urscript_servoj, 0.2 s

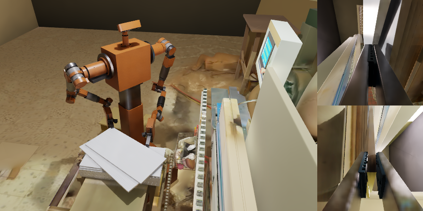R joints 54 -96 -143 -62 -129 95 39, 23 -190 93, 93 -36 0, 0 0 100, 9. L joints -73 -93 140 -89 145 1 -40, 328 -107 102, 63 -76 -16, -11 12 -99, 0. Camera 1233 -819 1195, -62 55 -56, 67 75 0
servoj([0.9350, -1.6789, -2.4894, -1.0879, -2.2459, 1.6520, 0.6854]) # right
rq_move(228) # right
servoj([-1.2673, -1.6238, 2.4497, -1.5547, 2.5247, 0.0110, -0.6941]) # left
rq_move(255) # left

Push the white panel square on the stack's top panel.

servoj([0.9423, -1.6814, -2.4916, -1.0743, -2.2415, 1.6590, 0.6897]) # right
rq_move(255) # right
servoj([-1.2774, -1.6365, 2.4566, -1.5218, 2.5271, 0.0253, -0.6929]) # left
